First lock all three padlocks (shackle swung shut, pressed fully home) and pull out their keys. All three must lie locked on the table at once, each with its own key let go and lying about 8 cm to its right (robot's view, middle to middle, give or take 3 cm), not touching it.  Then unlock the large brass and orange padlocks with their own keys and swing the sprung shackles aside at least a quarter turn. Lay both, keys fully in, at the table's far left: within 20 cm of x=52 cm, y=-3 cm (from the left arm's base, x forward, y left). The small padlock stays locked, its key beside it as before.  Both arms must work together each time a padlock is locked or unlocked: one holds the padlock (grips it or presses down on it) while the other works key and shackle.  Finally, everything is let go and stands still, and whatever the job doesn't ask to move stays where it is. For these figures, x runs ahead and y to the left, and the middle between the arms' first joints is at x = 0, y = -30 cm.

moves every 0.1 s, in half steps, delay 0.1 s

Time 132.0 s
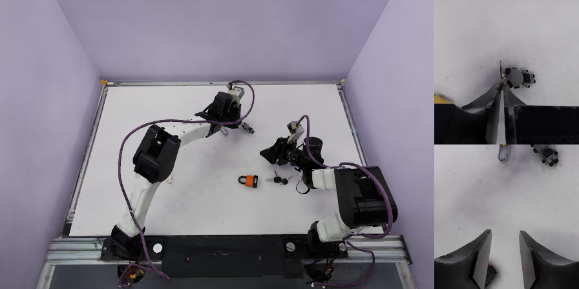C559 R544719372432535565572551548035 L522724413554559560583475450003

R514506450517458472500 L491526511488508468499
R513504454517456472500 L492528509489508470499
R511500459517456474500 L493526506489508470499
R508496464517454474500 L494524508489506470499
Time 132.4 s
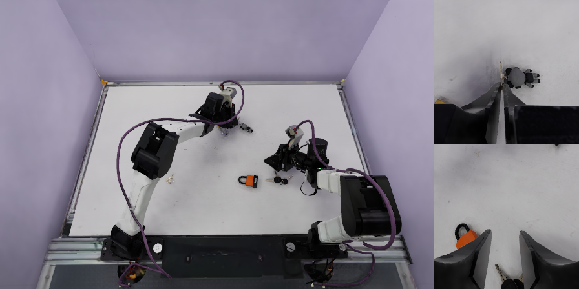C559 R547722366428541556570539561035 L519728415562556555578462451003

R507496462515454475500 L493522506489506472499
R507496460513454475500 L495516504491506478499
R506498458513456475500 L498512501493504485499
R504498459512456478500 L499506498497502489499
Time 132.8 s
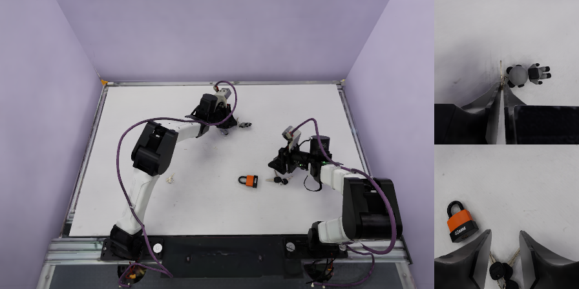C559 R550723363426549546563526573035 L518731416568552552573453451003

R504500459510454478500 L501504498498502492499
R503498461508454479500 L499506498498502492515
R503500461506456479500 L499506498498502494515
R502506458502456479500 L498508499499500496513
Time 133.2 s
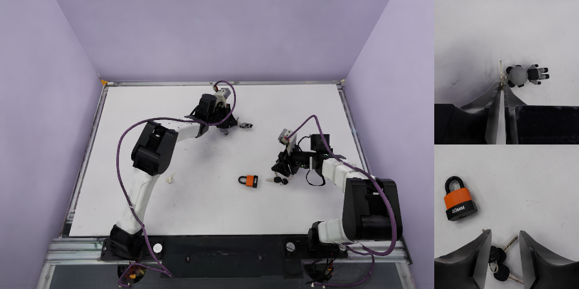C559 R552723360426557536552514584035 L519731416570550551572451451009

R501512456498458478500 L496508499
R504514457499458475500 L488498495
R502512458499458475500 L483488491
R503512455499458475500 L474474483
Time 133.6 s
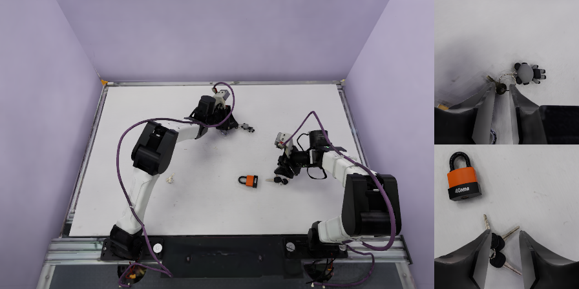C559 R554725357428565524538508592035 L518733415571550550571449451016

R504512457499458475500 L469454480
R502508466499468482500 L471454481
R502506470498474486500 L480442489
R499502475497480490500 L490430495
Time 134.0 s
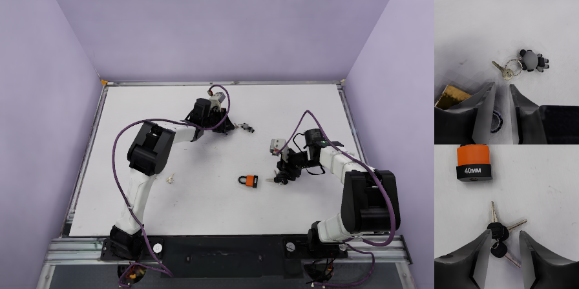C559 R555727353433573514524504597035 L514734413570551550571448453016

R498500478498482492500 L494424493
R494498481498484494500 L494422493
R494498481497486497500 L494428493
R495496483497486497500 L492436494
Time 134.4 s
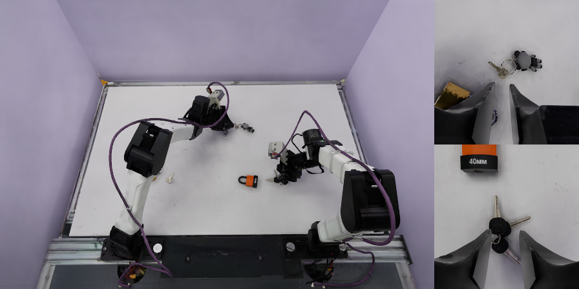C559 R556728352436576511519502598035 L513729413571550550571448452016

R493496485497488497500 L491442492
R493496485497488497500 L491442492
R493496483498488499500 L492442494
R493496485496490499500 L494444493
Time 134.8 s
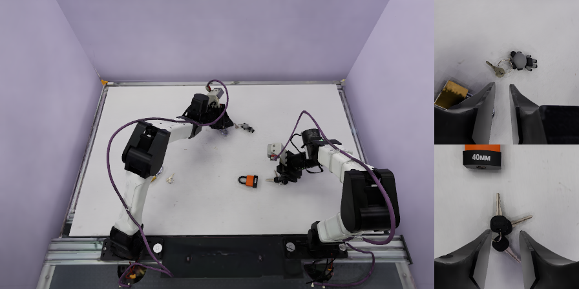C559 R556728351438578509516501599035 L513726412570550550571448453016

R492494488496492501500 L496450495
R490494488496492501500 L496454495
R490494488497494503500 L497456497
R490494488497494503500 L497456497
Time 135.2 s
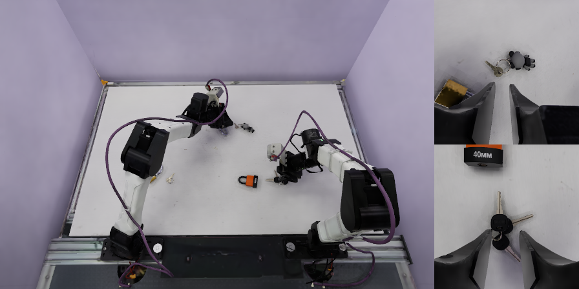C559 R557728351439579508514501599035 L512725412570551550571448453016

R491494490497494503500 L498458499
R493494492 L498468501
R494496495 L498486501
R494498495 L498504501
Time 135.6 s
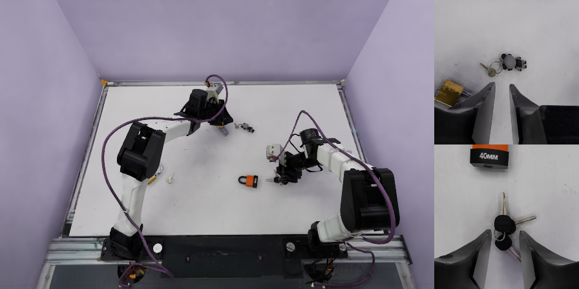C559 R556728350439579505512502599035 L512718412571549551571449451016

R495498497 L500512500
R496498499 L501510502
R496498499 L501508502
L501508502
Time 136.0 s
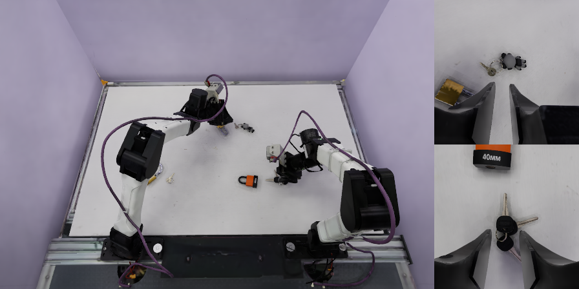C559 R556728349438579505511503599035 L512718411571550551571449451016

L501506502
L501508502
L501506502
L501506502
L501506502
L501506502
L501506502
L501506502
L501506502
L501506502
L501504502
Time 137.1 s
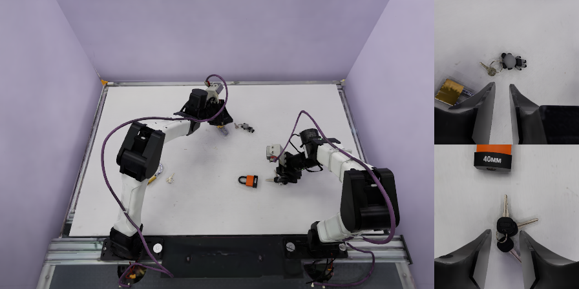C559 R555727349438578505511503599035 L512719411571550550571449451016

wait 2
L501496502
L501496502
R498510501502500499510 L501496502
R494518500502500499510 L501496502
